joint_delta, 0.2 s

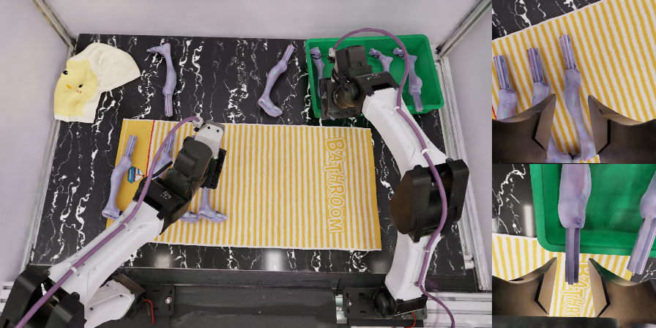R joints 13 126 107 -48 2 7, 478 -193 75, 39 6 -92, 11 -99 -2, 44. L joints -33 81 47 -10 -11 -8, 323 133 101, 69 -22 -68, -33 -94 -3, 45. Camera 63 40 911, 31 0 -95, 1 -100 1

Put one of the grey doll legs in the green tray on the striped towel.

R499498496508505502501 L500500500501500500501
